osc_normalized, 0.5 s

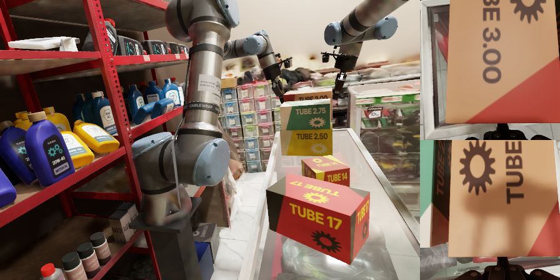R 619 -135 203, 3 27 -96, 99 -13 0, 0. L 646 81 201, -3 -27 -96, -99 11 0, 0. Camera -561 1 405, 89 35 -28, 32 -94 -15

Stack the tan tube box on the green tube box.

[-0.163, 0.016, 0.615, 0.000, 0.000, 0.000, 1.00, -0.165, 0.018, 0.619, 0.000, 0.000, 0.000, 0.99]
